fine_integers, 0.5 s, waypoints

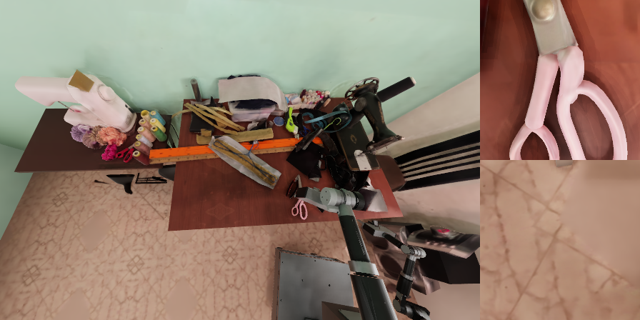R 584 -424 -435, 48 -1 -87, 0 -100 1, 82. L 594 308 46, 9 -2 -100, -24 -97 0, 82. Base. Head 20 24. Camera 483 646 715, 36 1 -93, 16 -99 5
58410,-42369,-43466,30327,39,7845,8200,59397,30789,4600,31027,-3749,1521,8186,0,0,0,3539,4193

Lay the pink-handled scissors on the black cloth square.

58413,-42382,-43473,30317,49,7849,8200,59792,30707,4358,31042,-3632,1645,4366,-2,0,-1,3518,4189
